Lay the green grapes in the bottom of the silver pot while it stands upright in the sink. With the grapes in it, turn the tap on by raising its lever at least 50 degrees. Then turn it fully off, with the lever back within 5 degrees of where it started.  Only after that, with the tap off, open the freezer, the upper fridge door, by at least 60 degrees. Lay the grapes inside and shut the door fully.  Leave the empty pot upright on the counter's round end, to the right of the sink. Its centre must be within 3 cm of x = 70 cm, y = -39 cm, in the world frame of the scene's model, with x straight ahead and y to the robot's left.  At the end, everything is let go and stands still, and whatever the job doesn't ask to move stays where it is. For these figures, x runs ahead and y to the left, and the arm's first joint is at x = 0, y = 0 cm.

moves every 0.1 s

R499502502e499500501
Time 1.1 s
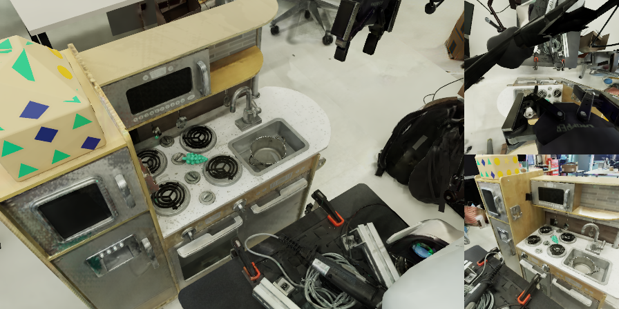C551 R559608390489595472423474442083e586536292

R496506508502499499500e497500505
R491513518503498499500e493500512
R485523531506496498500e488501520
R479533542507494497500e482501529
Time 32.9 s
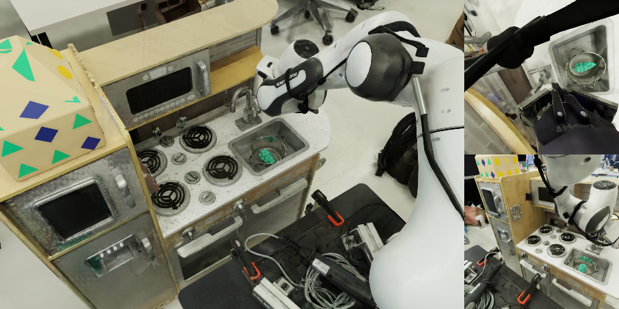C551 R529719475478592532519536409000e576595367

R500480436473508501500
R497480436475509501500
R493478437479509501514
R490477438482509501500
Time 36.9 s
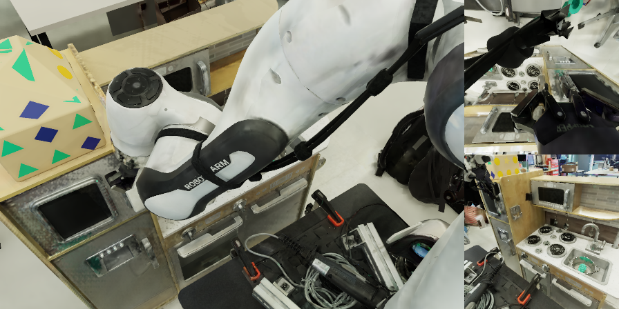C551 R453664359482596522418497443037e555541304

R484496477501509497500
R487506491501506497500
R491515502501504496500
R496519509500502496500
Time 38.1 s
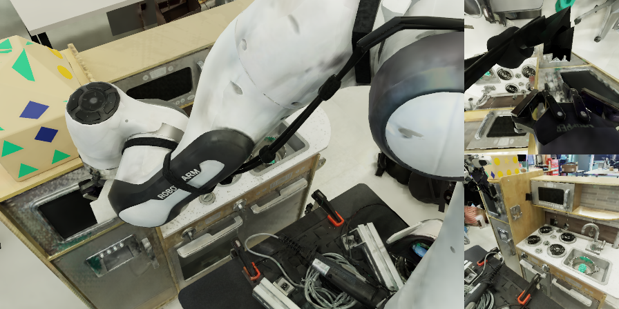C551 R442668357484596522414497450037e547545308

R505511508502499497500
R506510506501499497500
R507508505
R508507504
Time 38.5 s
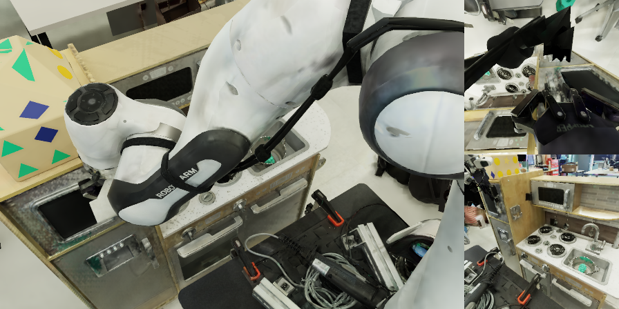C551 R441669358484596523414498450037e545546309

R508506503
R508506503
R508505503
R508504503
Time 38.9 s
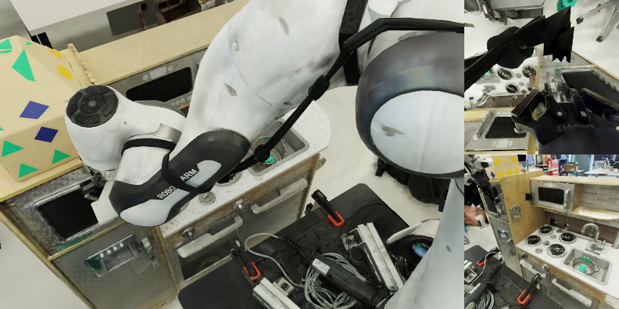C551 R442670358486596523414499449037e545546309

R506502502
R505500501
R503499499
R502499498
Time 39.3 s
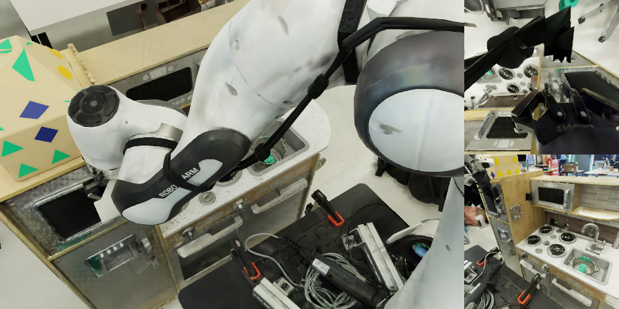C551 R443671359486596523414500449037e545546310

R502499498
R501499498
R501499498
R502499498
R502499499
R502498500
R501498500
R501498500
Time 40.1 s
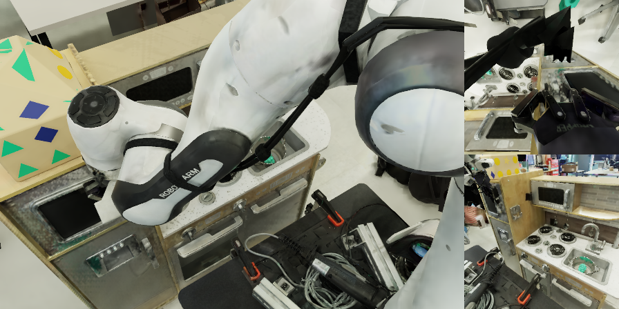C551 R443671359487596523414500449037e545546310

R501498499
hold
hold
hold
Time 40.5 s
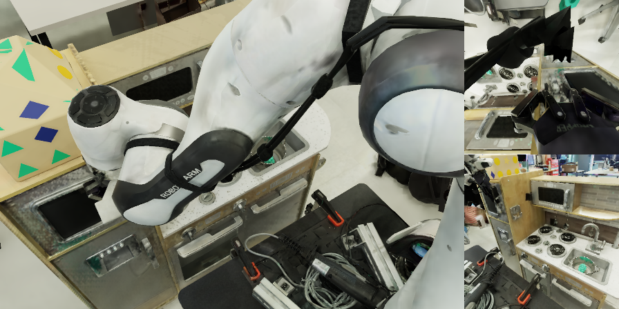C551 R444670359486596523414500449037e546546309

hold
hold
R499501500500500500463
R499501500500500500463
R499501500500500500465
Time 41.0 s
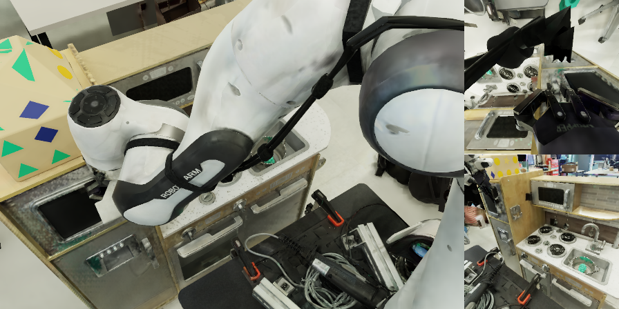C551 R444670359487596523414500449023e546546309

R499501500500500500474
R499501500500500500481
R499501500500500500481
R499501500500500500481
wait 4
R500501497500502500490
R501501495500504500490
R504501486499508500490
R507501478499513500490
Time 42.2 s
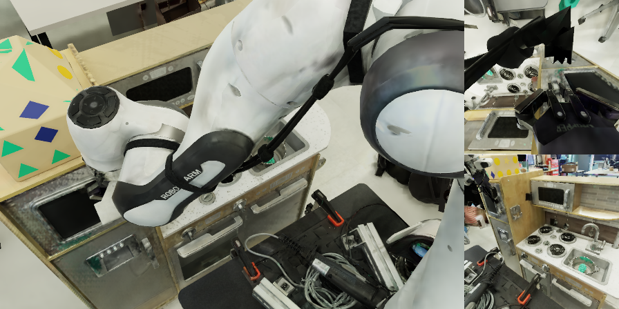C551 R444670358487596523413500451020e546545309

R508501471499517500490
R508501467498519500490
R507501466498519500490
R505500467498518500490
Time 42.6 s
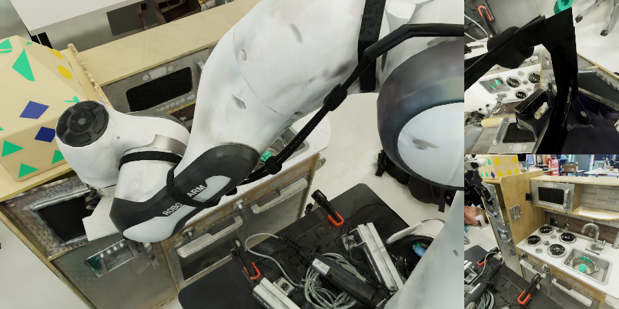C551 R447670350492597524406501466020e547544306

R503500472499516500490
R502500475499514500490
R501500481499510501490
R500500486499508501490
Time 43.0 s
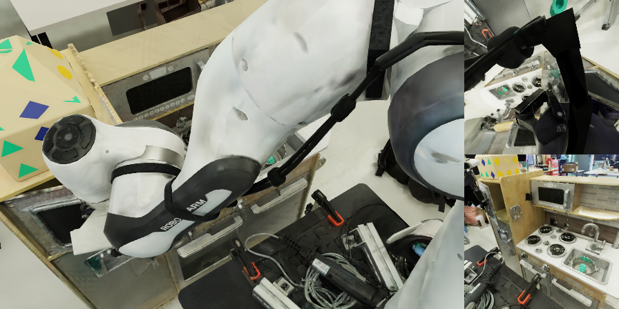C551 R448670344496597524403501477020e547544304

R500500490499505501490
R499500493499504501490
R499500494499503501531
R499500494499503501531
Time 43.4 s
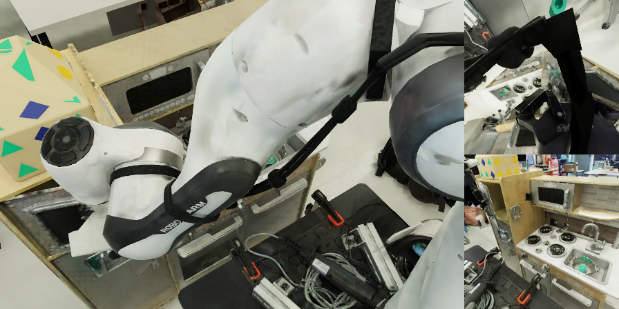C551 R448670343496597524402501478024e547543303

R499500494499503501530
R499500495499502501522
R500500497499501500514
R501500499500501500506
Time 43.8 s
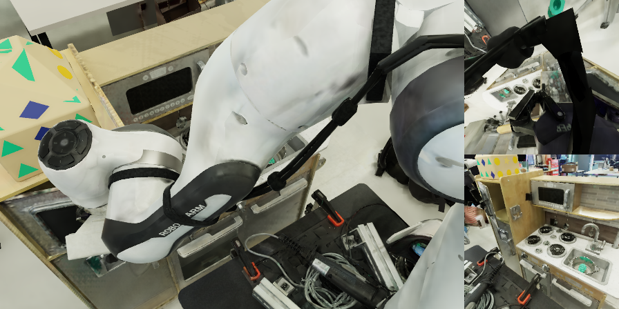C551 R447670342496597523402500480050e547543303

hold
hold
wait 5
R501491500500496500500
R502482498499491500500
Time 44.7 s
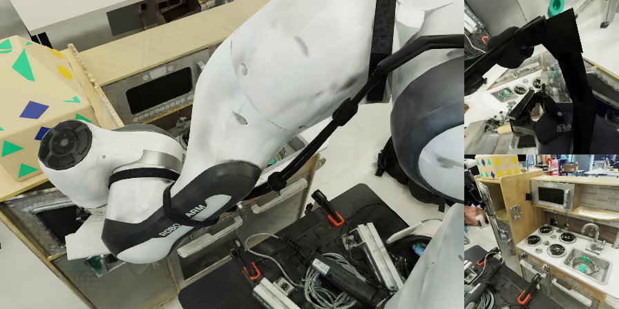C551 R447670342495597523402500480050e548543302

R505466495498483499507
R507453492498477499507
R509449493498473499508
R509449495499472499500
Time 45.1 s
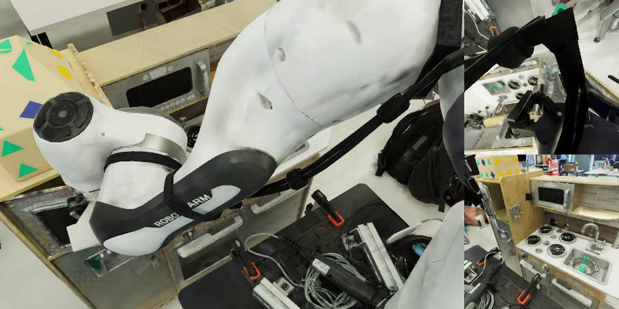C551 R447658340491598520408500460058e555540299

R509457499500471500500
R506464502500470500500
R504470505501470500500
R502474507501470500500
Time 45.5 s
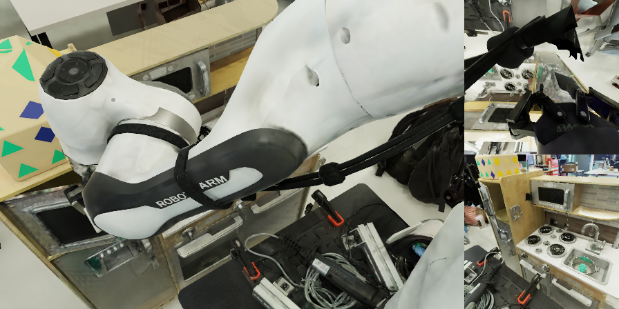C551 R448646340485597517424499435059e562537294

R500478509501471501500
R499480510501471501500
R498484514502471501500
R497487516502470502500
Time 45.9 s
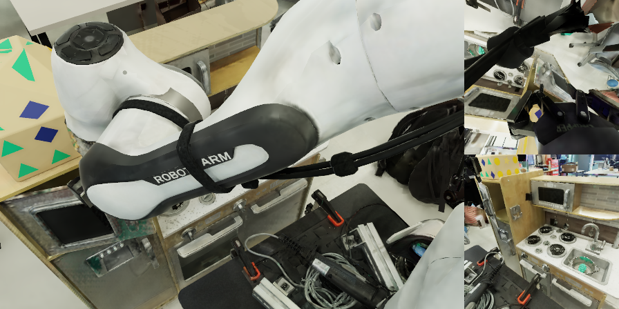C551 R448640341480597513445500417059e566537293

R495492518502472503500
R493495518502475503500
R491496518502479504500
R490497515502485503500
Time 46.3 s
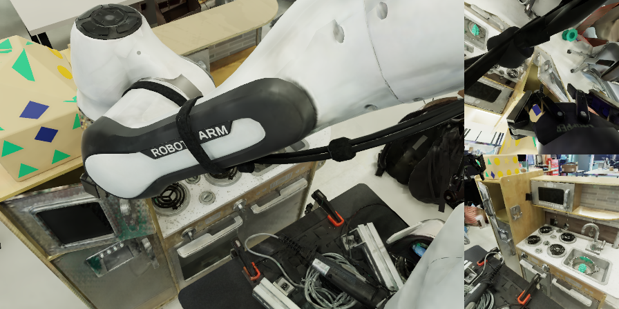C551 R449639344477597508464500407059e566537293

R489498514501487503500
R488499515501486503500
R487499516501485504500
R487500517501487504500
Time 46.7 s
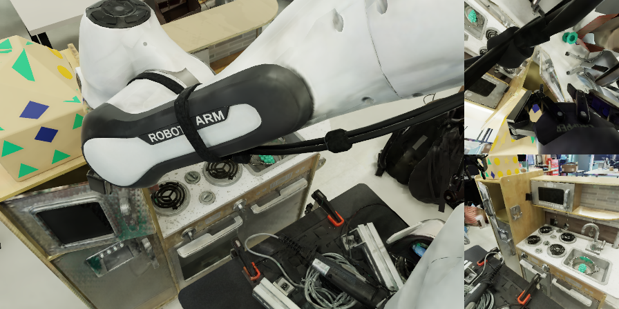C551 R448638346474597505478499402059e567537294

R486500517501489503500
R487501515502493503500
R487501512501495502500
R488501511501497502500
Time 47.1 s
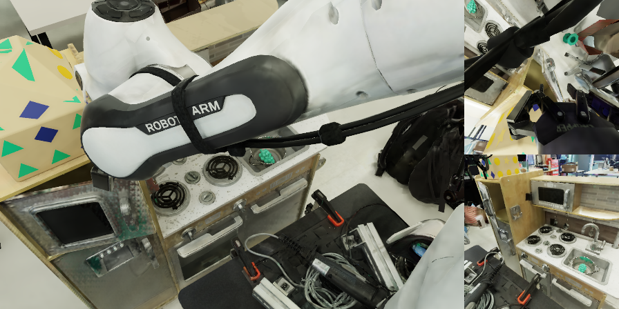C551 R448638347473596504484500401059e566537294

R488501510501498502500
R489501510
R490501509
R493501506
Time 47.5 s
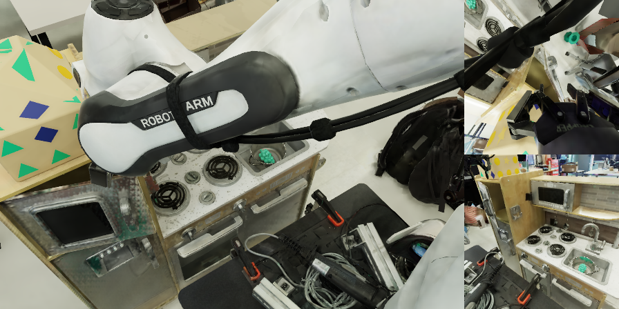C551 R446638349472596504485500401059e564537295

R495501503
R498500500
R500499498
R501498498
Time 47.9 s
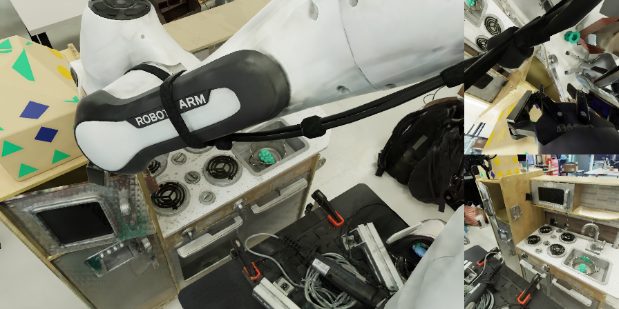C551 R445639350472596504486500401059e563538296

R502498499
R502499499
R502499500
R502499499
R502499499
R502499499
R502499499
R502499499
R502500499
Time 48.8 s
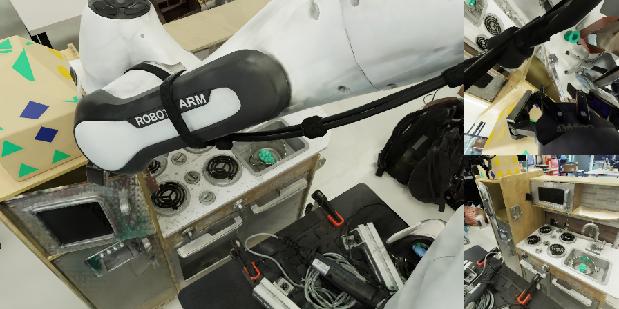C551 R444638350471596504486500401059e563537296

R502500499
R502501499
R502501499
R502501499
R502501499
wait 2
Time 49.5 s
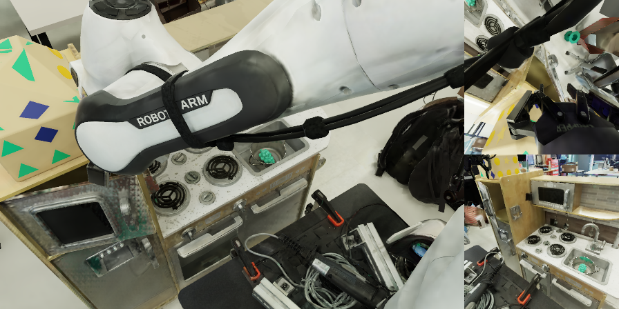C551 R445639350472596504486500401059e564537296

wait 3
R500506501
R500512501500498500500
R499526503500497501500
R497538505500495502500
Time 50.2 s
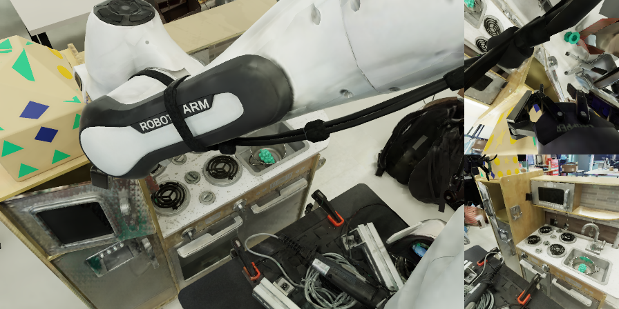C551 R446642349472596504486500401059e563538296

R495539506500495502500
R492533491500494499500
R489523476500493496500
R487514468500492494500
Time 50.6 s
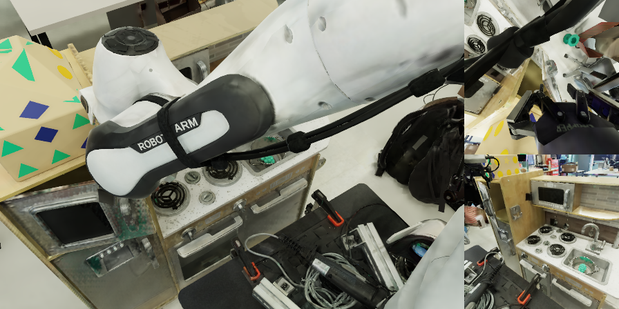C551 R446651346473596502490499400059e560538298

R483507463501493492500
R481505460501495490500
R477503461500496489500
R469502463500499489500
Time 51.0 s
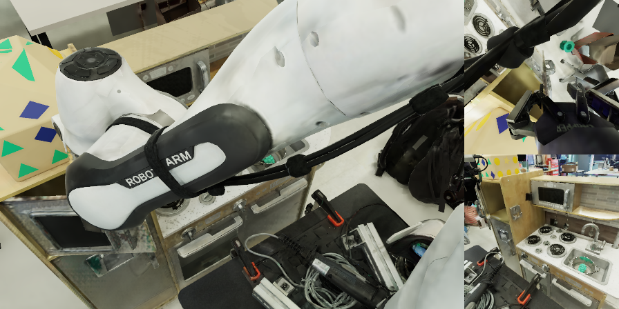C551 R442651333481598501495500400060e557539297

R463503467500502489500
R459504471500503490500
R455505473499507492500
R452506474499510494500
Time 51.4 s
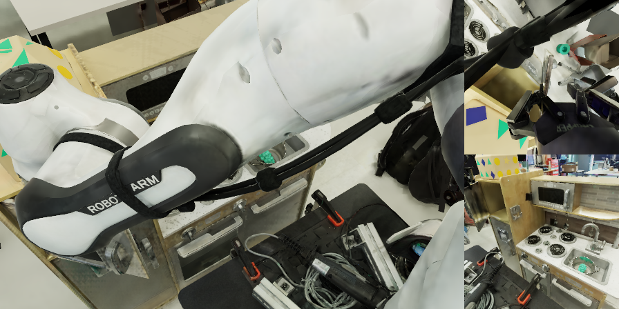C551 R434651322488599501490499401060e551541298

R452506475500512495500
R451506474500514497500
R451506472501515497500
R457506477501512498500
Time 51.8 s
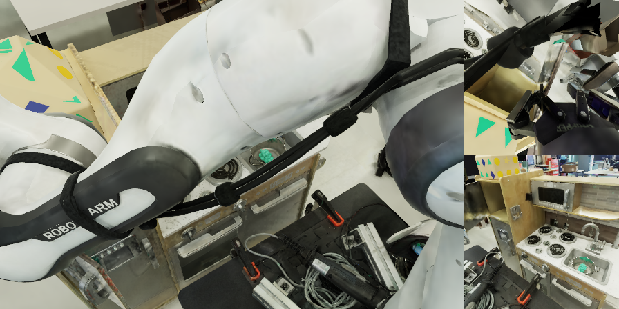C551 R423651313491600501475499403060e542545300

R465506484501509498500
R473505491501506498500
R481505498501503498500
R486505502
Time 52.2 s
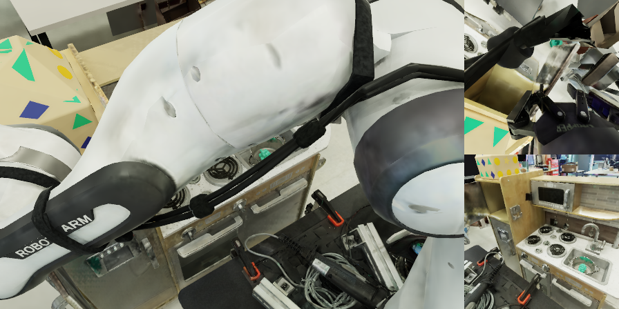C551 R418651309491600501469498405060e538548300

R491493504
R494481505
R499460509
R506443512502501498500
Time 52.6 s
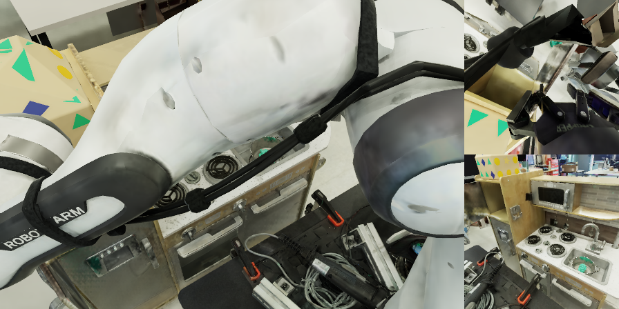C551 R417645310491600501468498405060e539547300

R518451520502502499500
R529467527501503499500
R535485529500503498500
R540499531500503498500
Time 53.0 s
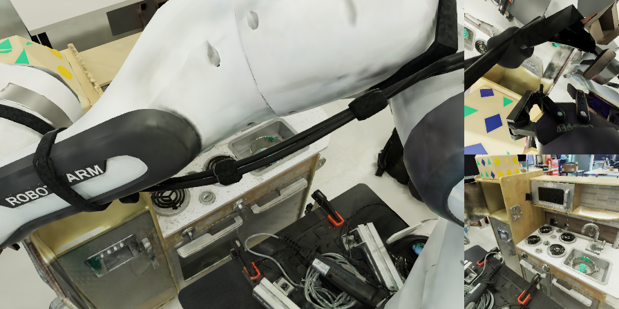C551 R423634318491600503463500407060e546543298

R542505531499503498500
R541505530499503498500
R541505529500504499500
R541505529500504500500
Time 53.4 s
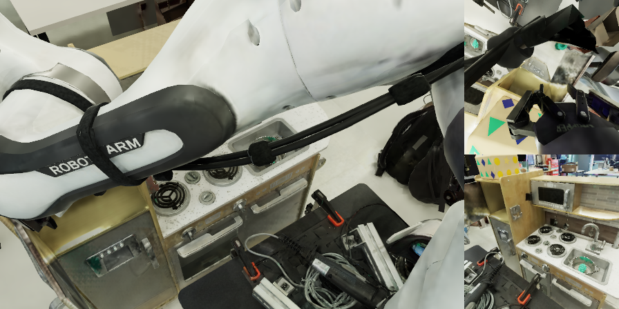C551 R435635327494600503458500409060e553540298

R541506526500504501500
R542507525500504501500
R543509524500504501500
R542510523500503501500
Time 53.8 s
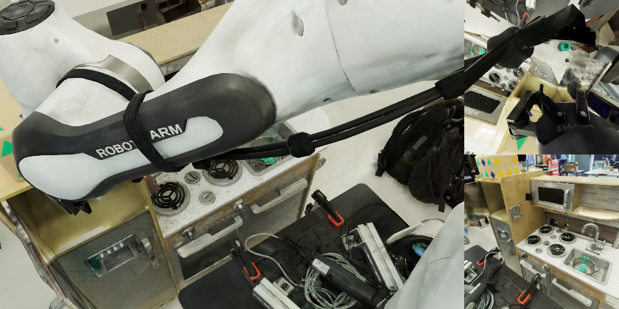C551 R447637335495600504452501412060e560538296

R543511522499503501500
R543512521499504501500
R542512520499504501500
R539512518500504501500
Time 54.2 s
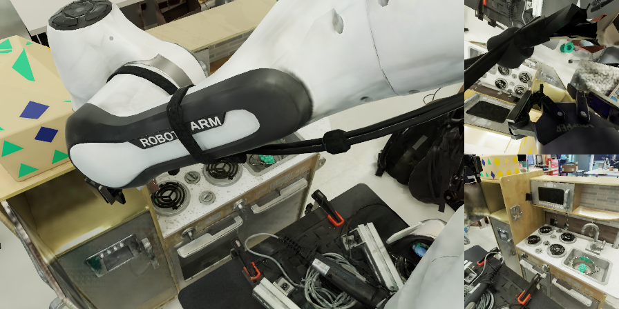C551 R459641341496600503447500415060e566537293

R535510516
R529508513500502501500
R523506511
R518505509499501501500
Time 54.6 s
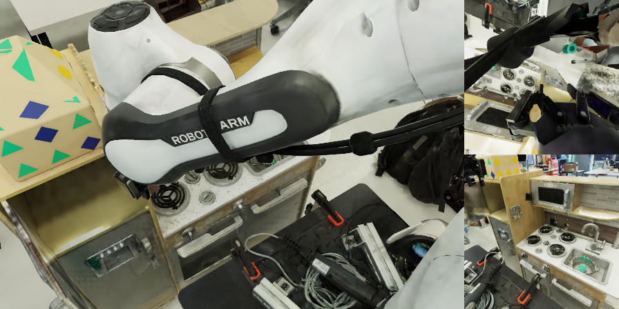C551 R468643345497600503444501417060e570536291

R513504508
R510503507
R508503507
R507502507500499502500
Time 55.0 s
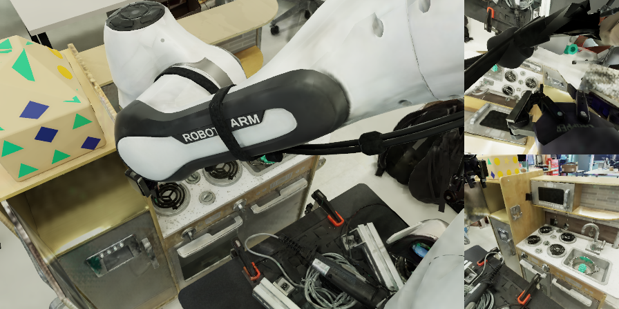C551 R472645346497600503442500418059e572536290

R507502507
R507502507500500501500
R505502506
R504501505
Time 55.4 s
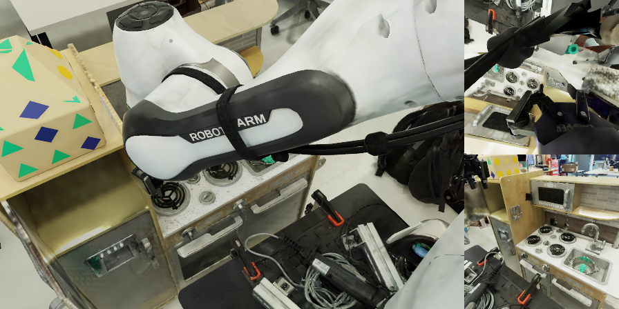C551 R474645347497600503441501419059e573536290

R501501504
R500500504
R499500504
R499500504
R499500503
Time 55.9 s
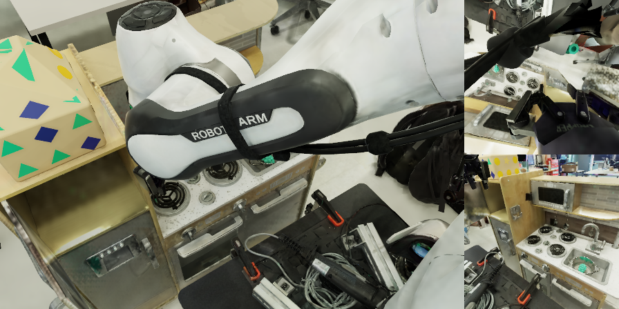C551 R474645348497600503441500419059e573536290

hold
hold
hold
hold
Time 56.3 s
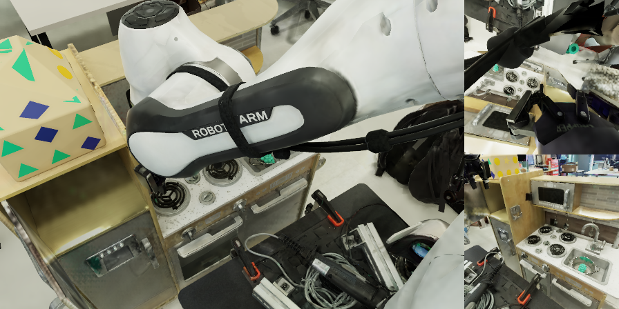C551 R474645349496600503442500418059e573536290

hold
R498502503e498500502
R496506514499501501500e491501509
R492513532499503502500e481503519
R489524555499505502500e468506534
R488537578499507502500e455511550
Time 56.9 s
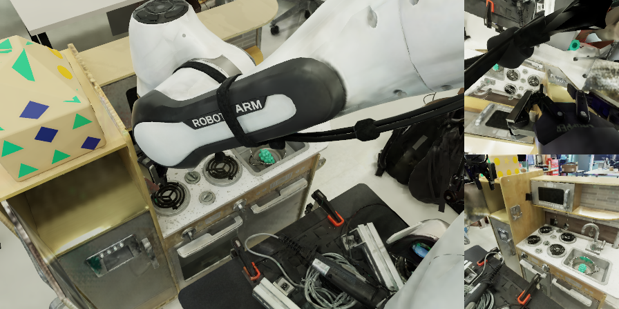C551 R474648357493600503440498420059e570537294

R489550600499509502500e445519566
R494564617499511502500e441529579
R494552588499508500500e453526565
R501561594499508501500e458535572
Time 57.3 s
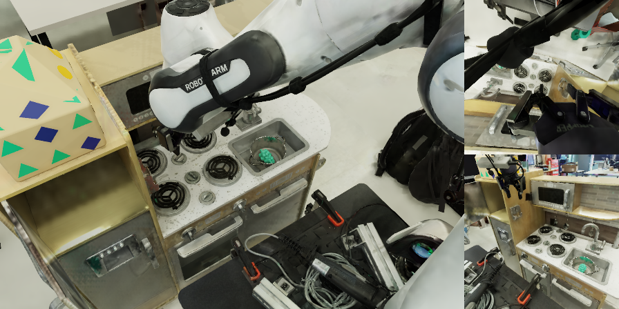C551 R477663386491599505432497427059e559542311

R511570602500509501500e463545579
R528585619502511502500e469557589
R524570592501509501500e478548571
R538582595501509500500e484559575
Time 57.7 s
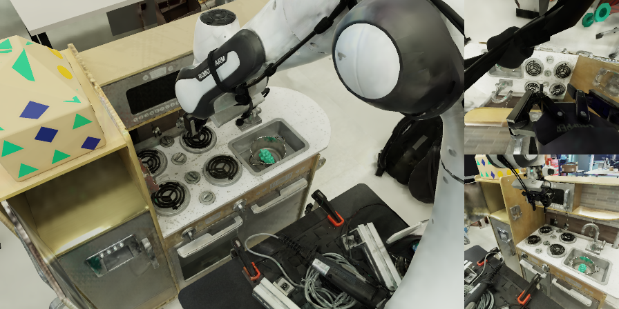C551 R487683415490599508424497435059e552553331

R549590593502509500500e492567575
R535568571502507500500e495554556
R550579572503507499500e502563558
R560585569503508499500e508569557
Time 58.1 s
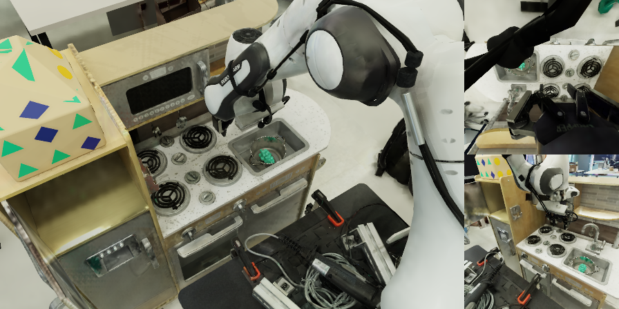C551 R504705435491599511418499442059e552568347

R573593567504508498500e514576556
R554572550503505498500e512561542
R553570542503504498500e514561537
R545562534503503499500e514556529
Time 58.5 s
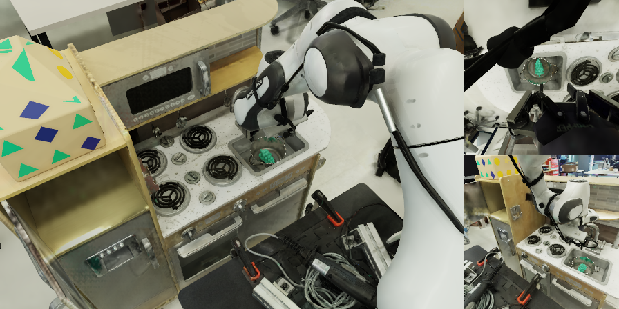C551 R526727449494599514414503449059e556584359

R541554529503503499500e514550524
R530543522502502499500e512541518
R515528516e507529512
R502515512
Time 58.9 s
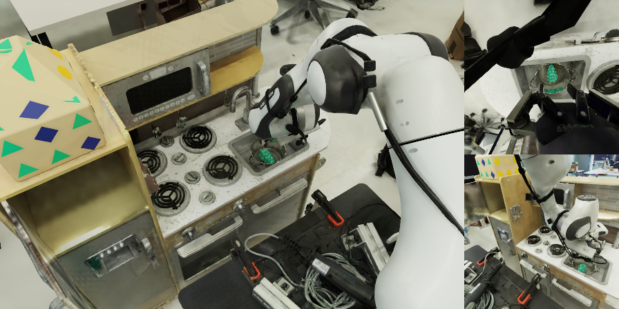C551 R537738453496599516413504451059e559593364

R495507509
R494504507
R494505505
R495506503
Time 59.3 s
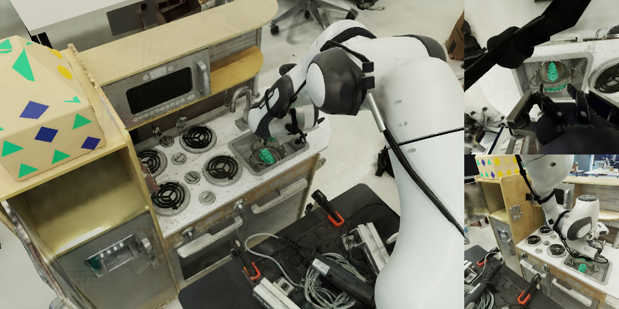C551 R536738455496598517413505451059e559595365

R497506501
R499504500
hold
hold
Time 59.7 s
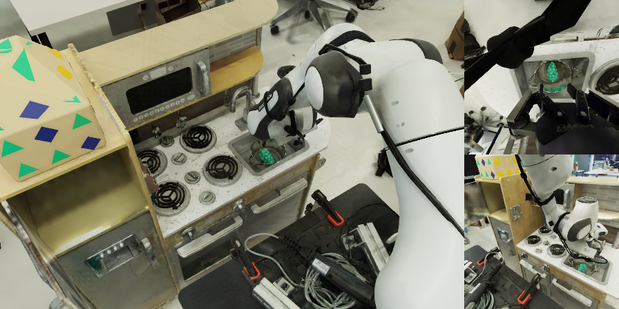C551 R535740455496598517414505450059e559596365

R501498499
R501498499
R501498498
R501499498
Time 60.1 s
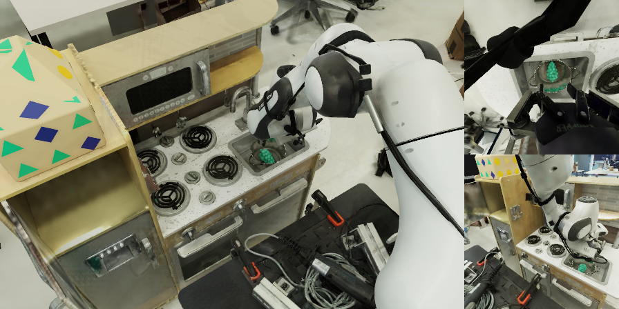C551 R535740455496599517413505451059e559597365

R501499498
R501498498
R501498498
R501498498
R501498498
R500498498
R500498498
R500498498
R500499498
R500499498
R500499498
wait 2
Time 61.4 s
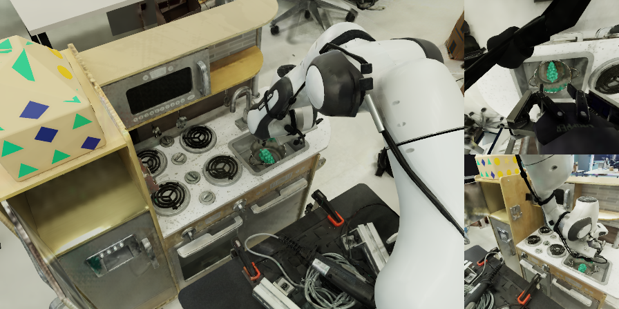C551 R535739455496599516413505451059e559596365

hold
hold
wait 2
R499507502498498499490
R498514504497496498490
